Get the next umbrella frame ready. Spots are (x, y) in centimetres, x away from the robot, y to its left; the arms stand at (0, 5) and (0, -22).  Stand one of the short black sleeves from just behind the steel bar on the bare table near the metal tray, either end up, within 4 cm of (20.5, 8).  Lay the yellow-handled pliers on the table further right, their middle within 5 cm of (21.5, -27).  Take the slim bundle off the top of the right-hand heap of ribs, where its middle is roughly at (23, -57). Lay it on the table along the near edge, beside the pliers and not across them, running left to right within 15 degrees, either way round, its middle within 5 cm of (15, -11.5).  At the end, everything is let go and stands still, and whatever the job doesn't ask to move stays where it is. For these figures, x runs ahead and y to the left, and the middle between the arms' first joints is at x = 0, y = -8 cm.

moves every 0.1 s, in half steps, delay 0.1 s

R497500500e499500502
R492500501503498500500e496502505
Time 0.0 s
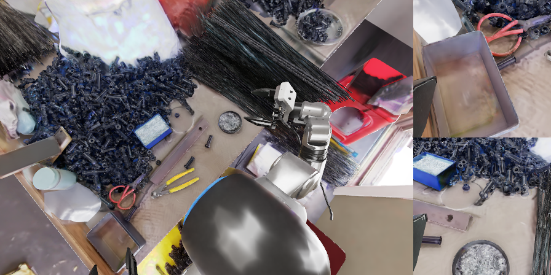C574 R534632311408527528530503595082e574639261 L446636212464557574589497546082e492635172

R482500504506494502500e493504510
R470500507510490503500e488508513
R458500509513486502500e483510520
R448500509516482502500e479510525
R437498508520480503500e474510528
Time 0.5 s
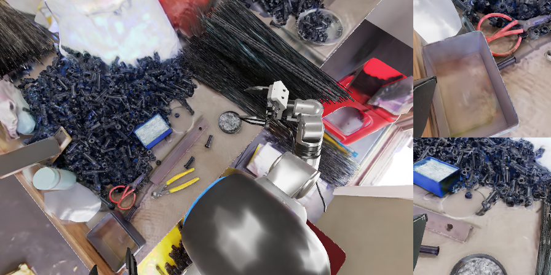C574 R528632312406523523523498597082e572641263 L446636212464557574589497546082e492635172

R426496505525476503500e470512530
R414492498529472504500e465510534
R404486491535468503500e461510539
R395482484539466504500e456506542
R389476472544464505500e451504543
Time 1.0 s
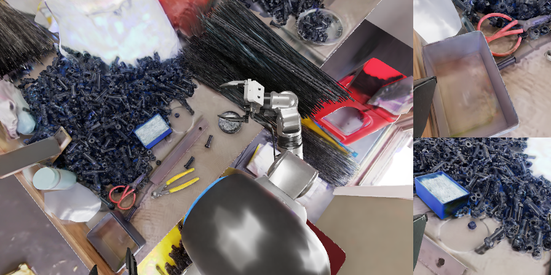C574 R511629313402516508505479598082e564643271 L446636212464557574589497546082e492635172

R384472459548460506500e448502543
R380466443554456508500e445496544
R381466429558452508500e442492544
R384464411562450511500e439488542
R391466395568448513500e437484541
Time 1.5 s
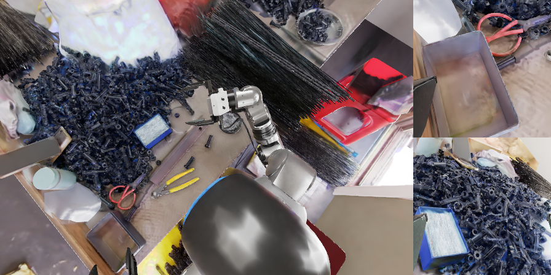C574 R485622303402512482479443580082e552643280 L446636212464557574589497546082e492635172

R402470377572446514500e437480538
R416478365575444516500e437474535
R431488354577440517500e436470532
R448500349580438517500e437464531
R466516351581436518500e440460528
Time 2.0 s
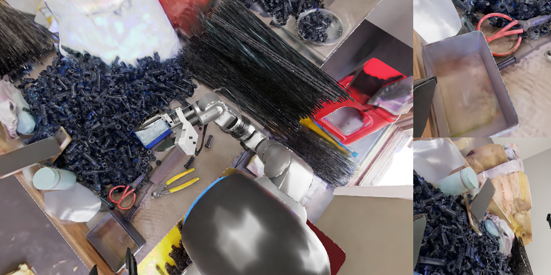C574 R466617277415519452465410526082e538637288 L446636212464557574589497546082e492635172

R484534356583436519500e442458524
R500552368582434516500e446456520
R513566385582434514500e447452518
R525578406580434512500e450450513
R534590431578436508500e456452509
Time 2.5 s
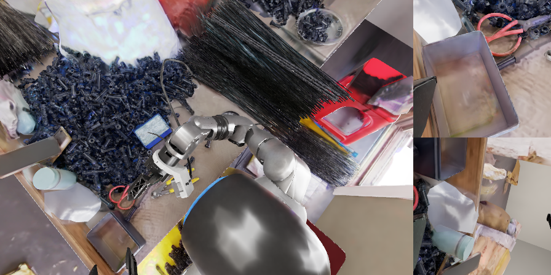C574 R464626249440547435482413454082e526628293 L446636212464557574589497546082e492635172

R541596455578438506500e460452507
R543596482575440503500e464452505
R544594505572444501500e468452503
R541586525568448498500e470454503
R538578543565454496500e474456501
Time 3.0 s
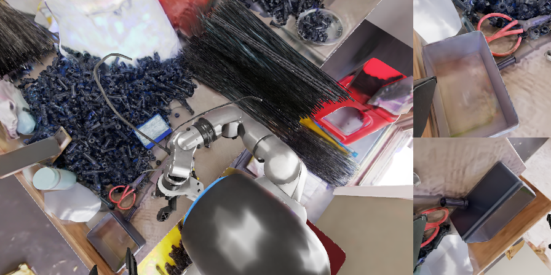C574 R473646242466580450515452414082e519618295 L446636212464557574589497546082e492635172

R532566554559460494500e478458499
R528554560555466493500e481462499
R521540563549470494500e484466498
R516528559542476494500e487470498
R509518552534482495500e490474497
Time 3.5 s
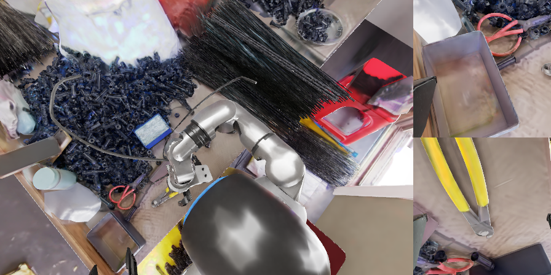C574 R481660253482596480539488409082e514611295 L446636212464557574589497546082e492635172

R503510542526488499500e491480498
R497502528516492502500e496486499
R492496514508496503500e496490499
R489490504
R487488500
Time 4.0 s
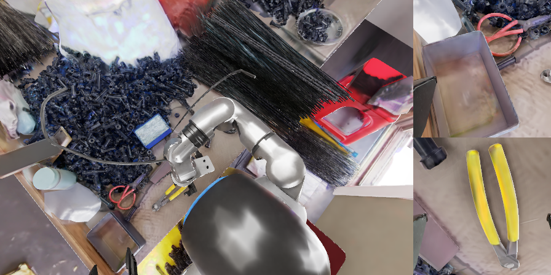C574 R483663260487599492546499411082e514608295 L446636212464557574589497546082e492635172

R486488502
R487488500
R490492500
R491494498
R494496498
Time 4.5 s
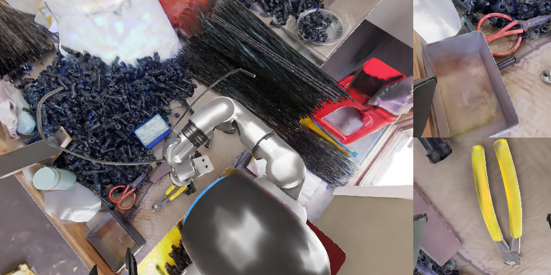C574 R482662260486599493546500411082e513607295 L446636212464557574589497546082e492635172

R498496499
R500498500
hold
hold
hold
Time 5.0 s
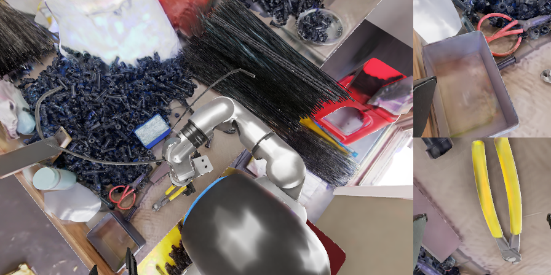C574 R482662260485599493546500411082e513607294 L446636212464557574589497546082e492635172

R496504489500488500478
R491508478500474500478
R489508484503476500487
R488508489504476501500
R488510483503472500500
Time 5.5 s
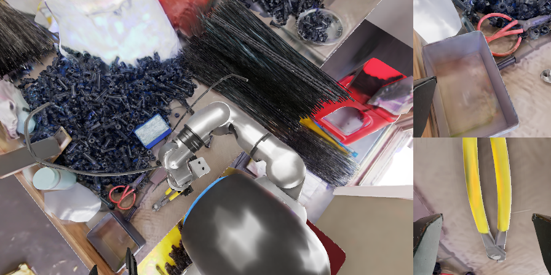C574 R481663256486599490557500418061e511608292 L446636212464557574589497546082e492635172

R488508486502476501500
R492518501502488501500e492490494
R498528506e497490500
R500536503
R503540502
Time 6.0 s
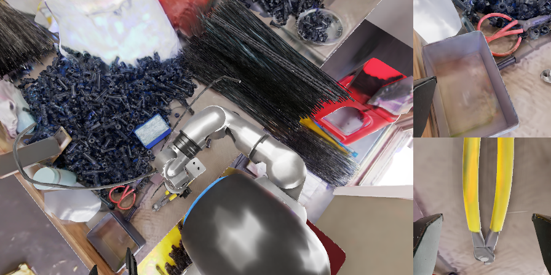C574 R479665254487598488566500425061e508608289 L446636212464557574589497546082e492635172

R503538502
R501534506
R499526504
R499520504
R502514504503500500460
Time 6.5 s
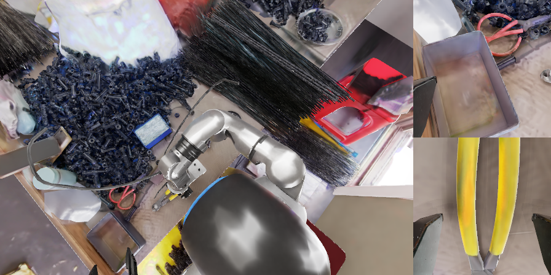C574 R479671254487598488566499425061e509611289 L446636212464557574589497546082e492635172

R503510502503500500460
R503506502503500500460
R503506502501500498462
R503506502503500500462
R503506502503500500462
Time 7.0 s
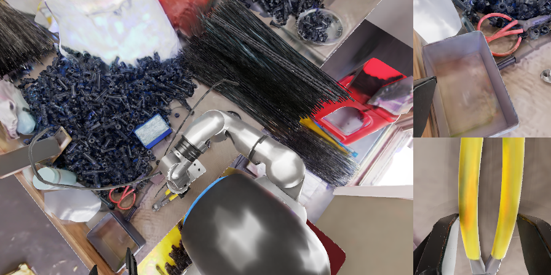C574 R479672254487598488566500425038e509611289 L446636212464557574589497546082e492635172

R507476508
R512446511
R531424525
R545418533e537432550
R539448524e530450537
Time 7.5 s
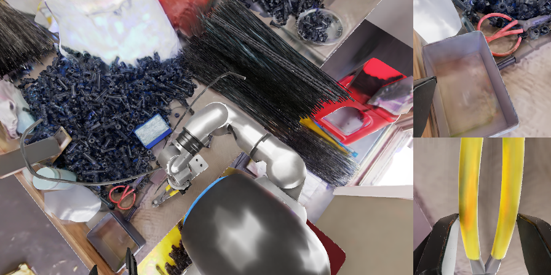C574 R482664259487599491565502424038e510607292 L446636212464557574589497546082e492635172

R520476503
R510498487495496496490
R501498496
hold
hold
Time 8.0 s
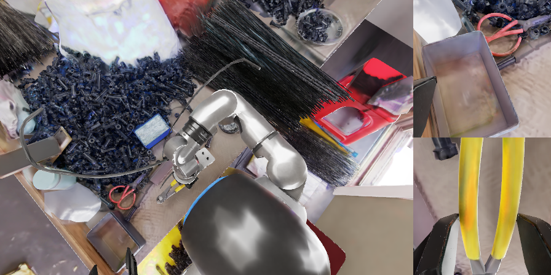C574 R486659261487599490566501425038e514601296 L446636212464557574589497546082e492635172

hold
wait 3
R508498509500516500490
R517500518500530500490
R518500516500528500490
R522502511498530499490
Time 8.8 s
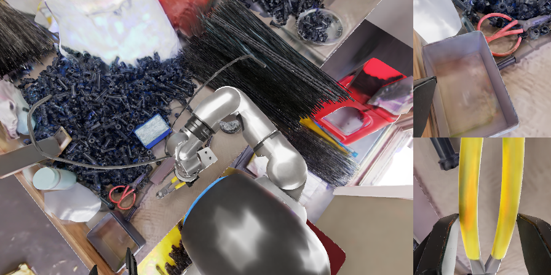C574 R487659263486599492558501419038e516600298 L446636212464557574589497546082e492635172

R525504513498534499490
R522504514498530499490
R524504511498530499490
R525502513498534499490
R522502514498530499490
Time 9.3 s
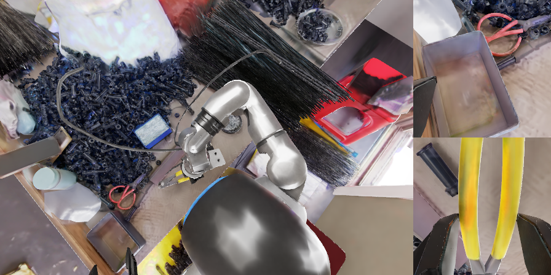C574 R491659266484599495538501407038e521600301 L446636212464557574589497546082e492635172

R523502512498530499490
R524504515498534499490
R522504514500528497490
R523504512498530499490
R525504513498534499490
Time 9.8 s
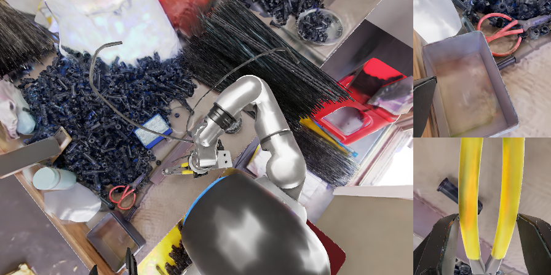C574 R495659270483598498515501401038e528600304 L446636212464557574589497546082e492635172

R524504515498530499490
R522502511498530499490
R525502516500534497490
R522502514500528497490
R522502514498530499490
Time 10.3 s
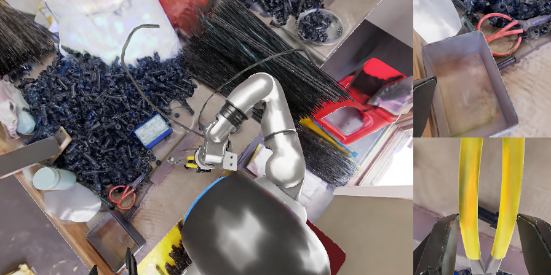C574 R499659275483599503490501401038e535601306 L446636212464557574589497546082e492635172

R524502515500534500490
R522502514500530500490
R520500510500528500490
R522502514500532500490
R520502513498528499490
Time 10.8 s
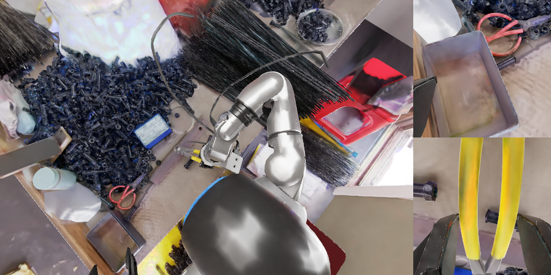C574 R504659278484599506467501406038e541601307 L446636212464557574589497546082e492635172

R520502513497530500490
R522500517499534502490
R520502513500530500490
R519500511500528500490
R519502511500528500490
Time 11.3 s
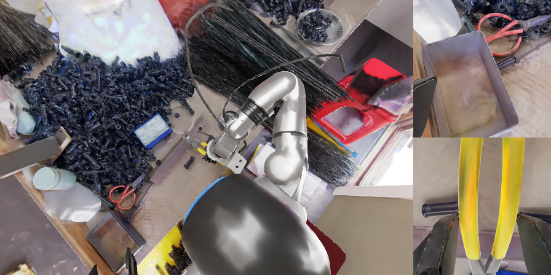C574 R508659282486598510445501416038e547601307 L446636212464557574589497546082e492635172

R522502514498530499490
R520502510498528499490
R519500511498526499490
R520502510498524499490
R518502509500522500490
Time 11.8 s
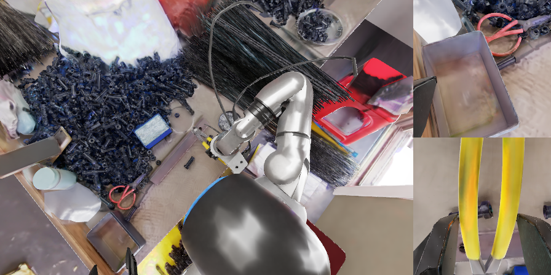C574 R512659286488599513429501430038e552600306 L446636212464557574589497546082e492635172

R516502505500520500490
R515502506500518500490
R514502508498516499490
R515502506498514499490
R513502502498512499490
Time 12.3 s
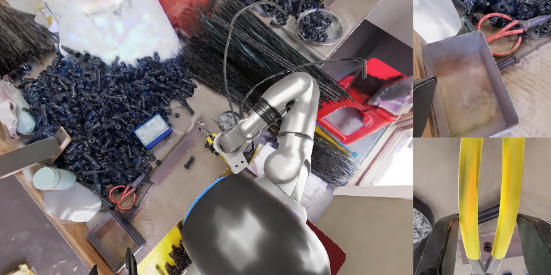C574 R514659288490598515419501441038e555599306 L446636212464557574589497546082e492635172

R513502502498512499490
R510502500498510499490
R510502503498510499490
R512504501498510499490
R513504502498512499490
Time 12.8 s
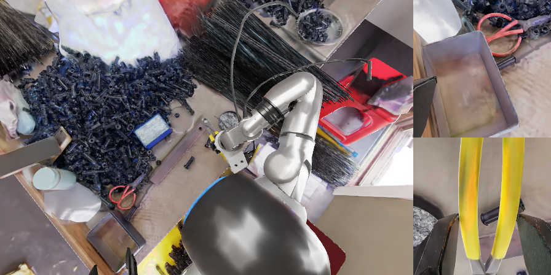C574 R516659289492598515414501448038e556599305 L446636212464557574589497546082e492635172

R513502502500512500490
R513502502500512500490
R513502502498512499490
R513502502498514499490
R512502501498510499490
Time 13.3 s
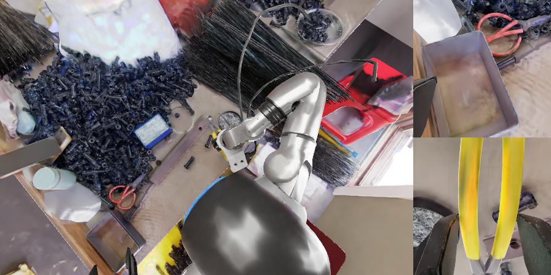C574 R518659291493598516410500457038e558598305 L446636212464557574589497546082e492635172

R508502499
R507502498
R507504498
R505504496
R505504496
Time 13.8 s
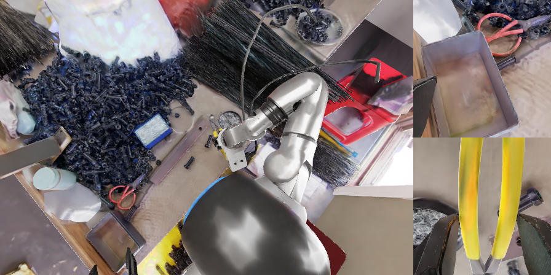C574 R518659291493599516408500460038e558598305 L446636212464557574589497546082e492635172

R505502496
R504502498
hold
hold
hold
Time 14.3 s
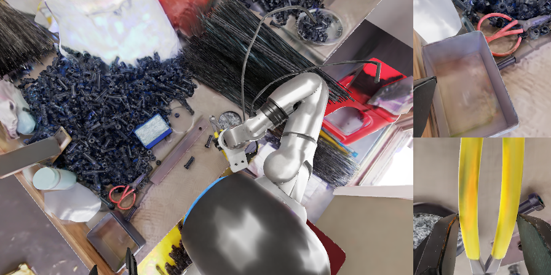C574 R519660291494599515408500460038e559598304 L446636212464557574589497546082e492635172

hold
hold
R503512500
R503522500
R502530501
R498524503
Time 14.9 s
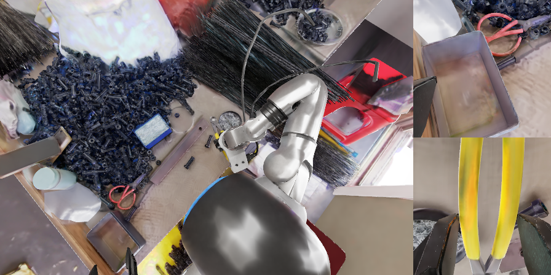C574 R520662290494599515409501460038e559599305 L446636212464557574589497546082e492635172

R499522504
R496522505
R498522503
R498520503
R498518503
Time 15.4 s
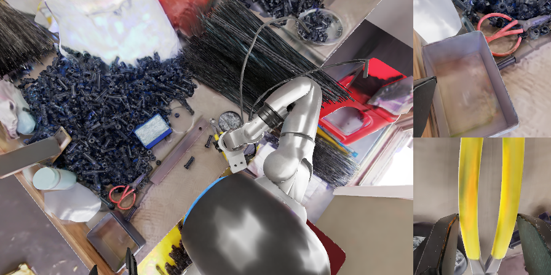C574 R520667291494599515408501460038e558603305 L446636212464557574589497546082e492635172

R496516505
R496512505
R497510508
R496510505
R496512505
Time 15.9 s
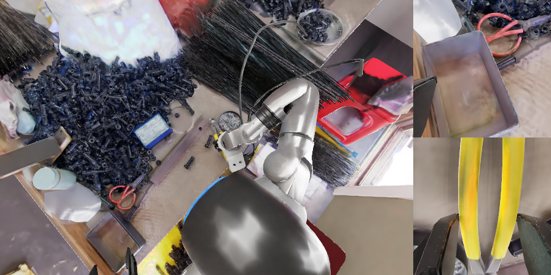C574 R519670292494599515408501460038e557604305 L446636212464557574589497546082e492635172

R498510503
R496508505
R495504506
R494504508
R494502508
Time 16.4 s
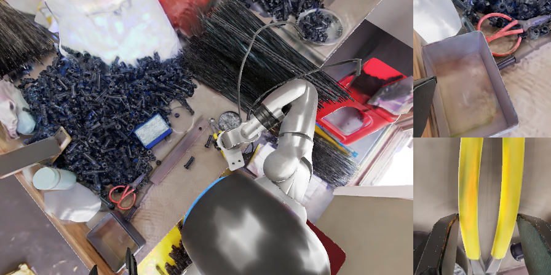C574 R519672293494599516408501460038e557605305 L446636212464557574589497546082e492635172

R494502508
R494502508
R492502511
R493502510
R495502506
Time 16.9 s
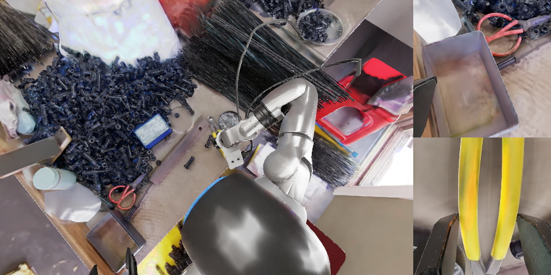C574 R518672294494599515409501459038e556605305 L446636212464557574589497546082e492635172

R496502505
R496502505
R496502505
R496502505
R496502505
R496502505
R496502505
R496502505502504501514
R496502505502504501508
R498500503502502501506
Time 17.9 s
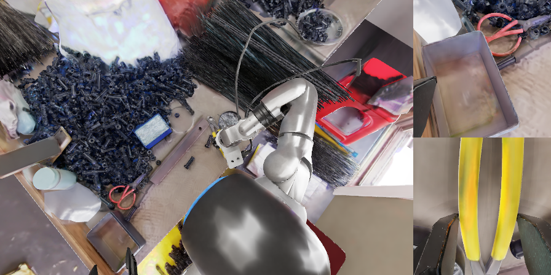C574 R518672295494599515409501459043e556604305 L446636212464557574589497546082e492635172

hold
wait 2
R498462499
R500424500
R505410514
R512424521
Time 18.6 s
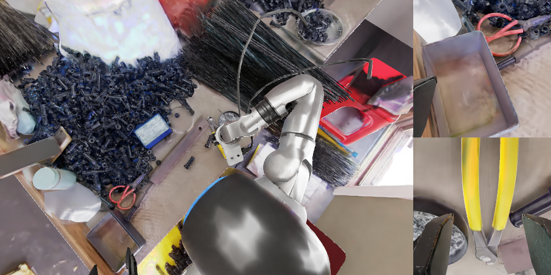C574 R517664297493598518408501460046e558599304 L446636212464557574589497546082e492635172

R516434529
R512436534
R505458521
R501480508
R499496502
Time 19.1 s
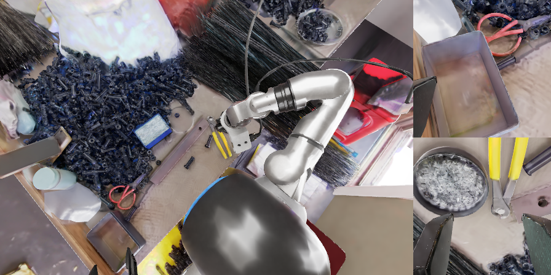C574 R520651303494598517409501459046e565589300 L446636212464557574589497546082e492635172

R498496503
R496496505
R496496505
R498498503
hold
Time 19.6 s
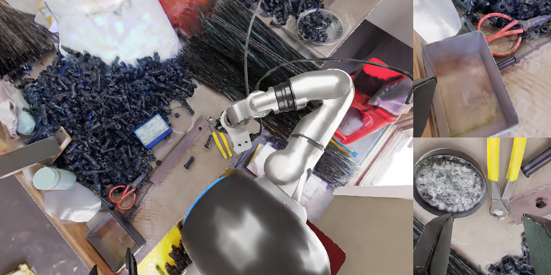C574 R520651303494599516409501459046e565589300 L446636212464557574589497546082e492635172

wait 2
R499500502499502502500e500500500
R496500505498506503500e499502502
R491500508496510505500e499504502
R485498514495516506500e498508503
R479498519493522510500e496510505
R475496524489528514500e496512505
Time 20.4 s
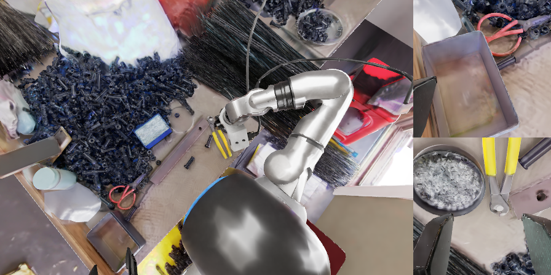C574 R519651304492599514406497466046e565590300 L446636212464557574589497546082e492635172

R470494530489532519500e499514504
R465490534486536522500e499518504
R460486540487542525500e499520504
R461482549486548529500e503522502
R464478555483554532500e506522502
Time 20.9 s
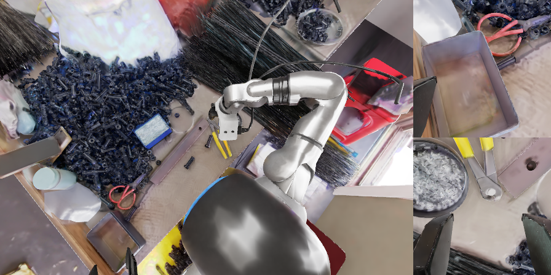C574 R514652310483598506402484493046e565593301 L446636212464557574589497546082e492635172

R469474562481558536500e508524499
R473470570481562539500e510524497
R484468578480566540500e514524495
R494464585480570540500e515524494
R511464590482572541500e519524491
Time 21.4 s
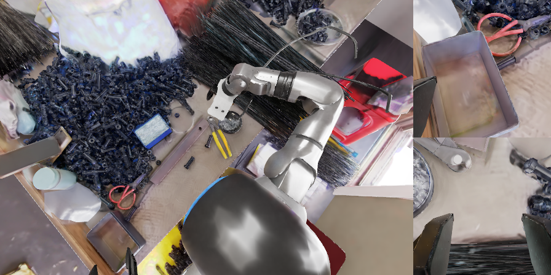C574 R511650323464593503416466542046e568599300 L446636212464557574589497546082e492635172

R527462595482574541500e522522487
R545462598483576542500e525520483
R557458597486578542500e525516483
R575462593487578540500e527514480
R589460588490576540500e527510480
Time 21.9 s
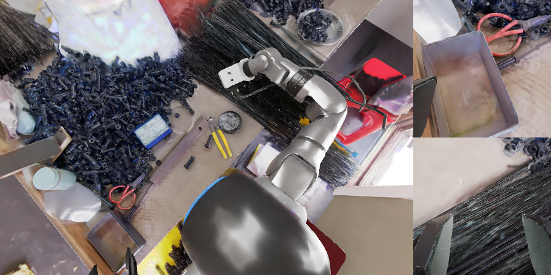C574 R522647341446583515464460584046e573604297 L446636212464557574589497546082e492635172

R599460581493572537500e527508477
R605460570497570535500e525504479
R606462561499564532500e524502478
R606464549500558530500e523498479
R597464540501552526500e519498481
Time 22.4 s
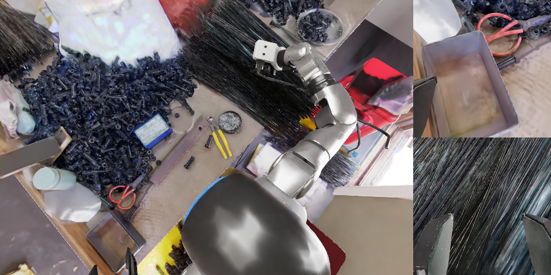C574 R545643355443572541522465591046e579606292 L446636212464557574589497546082e492635172

R589470528502546521500e518498483
R573472522502536517500e514498485
R558478513503526512500e510496490
R536482509504516508500e508496493
R516490505502508504500e504498495
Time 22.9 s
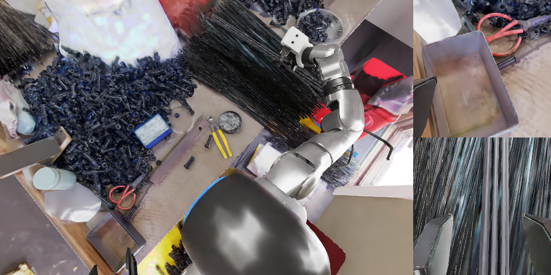C574 R562639360449565557551470580046e582606289 L446636212464557574589497546082e492635172

R505492504
R502496501
hold
hold
hold
hold
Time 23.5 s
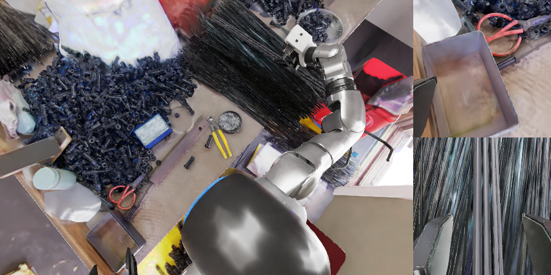C574 R563638360450563559554470579046e582606289 L446636212464557574589497546082e492635172

hold
R499510504502500497494
R501522508506500495494
R503534510508500493500
R507540508506502492500
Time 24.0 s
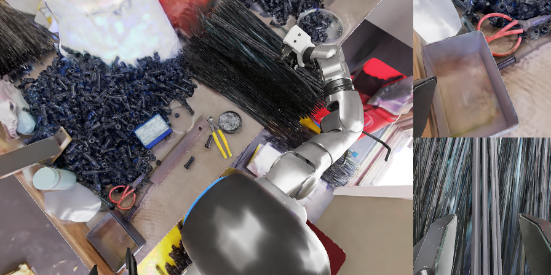C574 R563639362450562560554468578041e582607289 L446636212464557574589497546082e492635172

R504534508505500494500
R504532508
R506534509
R508534506
R508530503
